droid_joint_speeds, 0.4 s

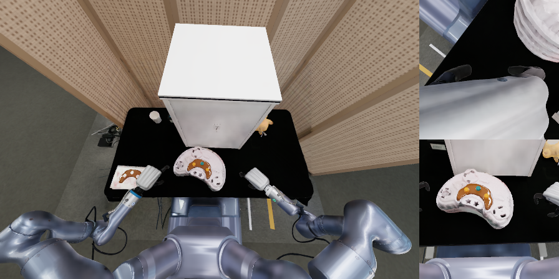R joints 35 -63 -19 -101 -94 68 -16, 271 -249 141, -12 23 -97, 78 63 6, 57, tips 4 94 121, -6 141 141, -14 88 86, -30 82 72, -47 87 66. L joints -28 -70 20 -109 89 85 24, 298 214 185, 13 -39 -91, 90 -34 27, 70, tips -14 95 130, -8 150 141, 8 84 88, 24 83 75, 41 91 65. Camera 222 -24 901, 37 -1 -93, 0 -100 2

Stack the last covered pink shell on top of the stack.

[0.00, 0.00, 0.00, 0.00, 0.00, 0.00, 0.00, 0.35, 0.000, 0.000, 0.000, 0.000, 0.000, 0.000, 0.000, 0.000, 0.000, 0.000, 0.000, 0.000, 0.000, 0.000, 0.000, 0.06, 0.13, 0.10, 0.15, 0.16, 0.07, -0.23, 0.19, 0.000, 0.000, 0.000, 0.000, 0.000, 0.000, 0.000, 0.000, 0.000, 0.000, 0.000, 0.000, 0.000, 0.000, 0.000]
